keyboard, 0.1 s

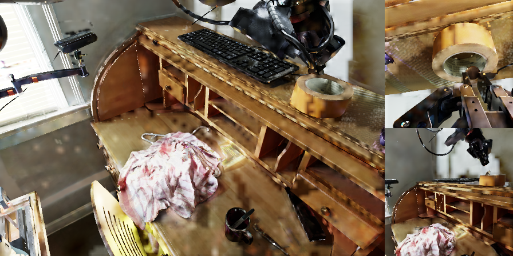R 247 199 448, 52 82 24, -37 -3 93, 17. Camera 730, 0 63 77, 100 0 0

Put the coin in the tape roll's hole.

> d7 f2 w3 x17
